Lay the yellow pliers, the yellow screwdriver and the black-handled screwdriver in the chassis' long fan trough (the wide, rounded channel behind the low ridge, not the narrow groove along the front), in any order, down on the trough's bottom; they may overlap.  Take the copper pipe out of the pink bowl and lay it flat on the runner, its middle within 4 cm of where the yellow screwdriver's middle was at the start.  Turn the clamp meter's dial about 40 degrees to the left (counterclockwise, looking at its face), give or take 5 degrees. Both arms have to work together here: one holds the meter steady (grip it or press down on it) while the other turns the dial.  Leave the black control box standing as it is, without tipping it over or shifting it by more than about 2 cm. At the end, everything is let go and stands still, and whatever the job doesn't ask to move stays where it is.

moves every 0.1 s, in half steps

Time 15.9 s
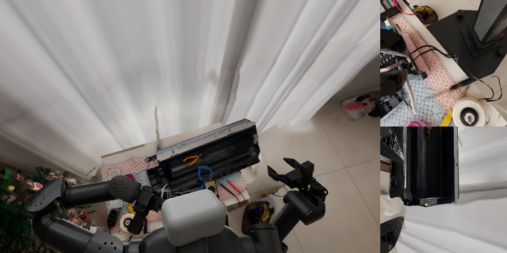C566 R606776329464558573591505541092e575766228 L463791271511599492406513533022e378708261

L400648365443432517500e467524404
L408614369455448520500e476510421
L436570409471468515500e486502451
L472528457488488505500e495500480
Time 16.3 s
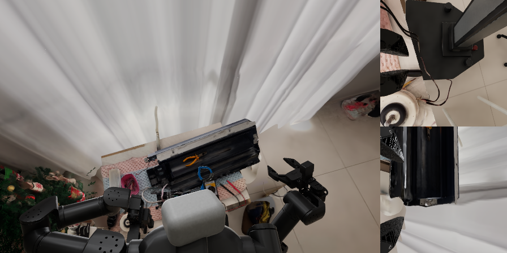C566 R606776329464558573591505541092e575766228 L448811251507595469400507499022e373711247

L493508488
L500502496
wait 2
L498508502506500506500
L496516508511502513500
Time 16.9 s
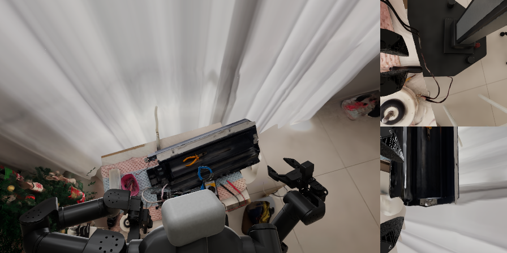C566 R606776329464558573591505541092e575766228 L447813252503596472400503498022e373711247

L502516504511504513500
L502516504511502513500
L500520506513502515500
L500524506515504517500
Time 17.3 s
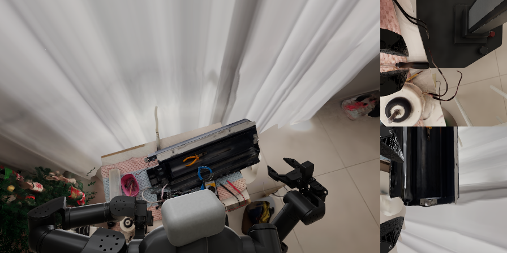C566 R606776329464558573591505541092e575766228 L445817255492598483400491499022e375715249

L502524504515504517500
L504514498508504508500
L502514496506502506500
L496522506511502513500
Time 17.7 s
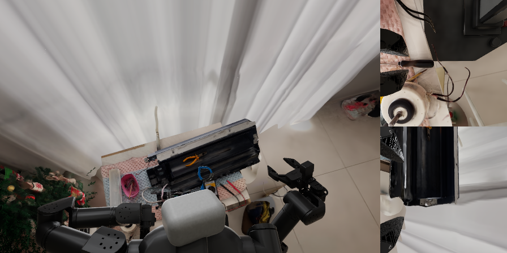C566 R606776329464558573591505541092e575766228 L445820257483598492402482499022e378721252

L498528502513504515500
L500526500511504513500
L498524496506502508500
L496524498504500506500
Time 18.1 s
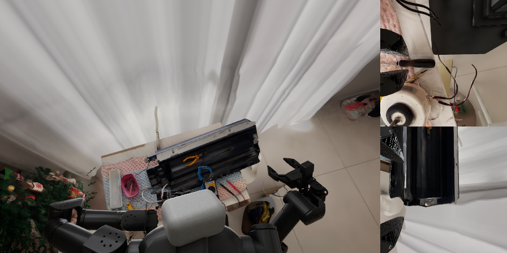C566 R606776329464558573591505541092e575766228 L444825258475597499403475499022e381727254

L496518498504500506500
L498512494
L500506496500502500477
L500506496498502500477
